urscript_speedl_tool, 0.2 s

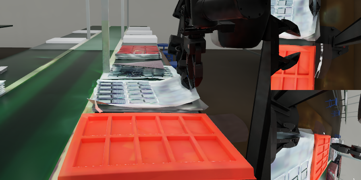R 251 335 1152, 3 47 -88, -99 -11 -9, 11. L 214 250 936, 9 98 16, 8 15 -99, 63. Camera 397, 0 29 96, 100 -1 0

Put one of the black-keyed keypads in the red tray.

speedl(in_tool([0.041, 0.023, -0.022, 0.18, 0.00, 0.40]), a=5) # right
rq_move(255) # right
speedl(in_tool([0.000, 0.000, 0.000, 0.00, 0.00, 0.00]), a=5) # left
rq_move(83) # left
